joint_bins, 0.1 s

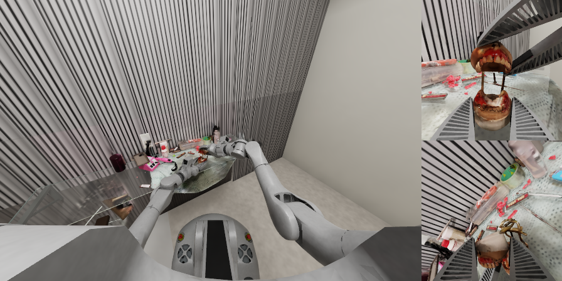R joints -60 4 -6 -80 60 -53 -20, 464 74 104, 65 58 -49, 6 -68 -73, 63. L joints 76 7 6 -68 -3 -4 -24, 457 92 20, 86 -46 -21, -47 -88 0, 70. Base. Camera -234 25 594, 86 0 -50, 0 -100 0

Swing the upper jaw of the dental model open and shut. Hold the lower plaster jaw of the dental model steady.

122 125 122 123 121 137 134 112 128 128 128 128 128 128 128 131 128 128 128
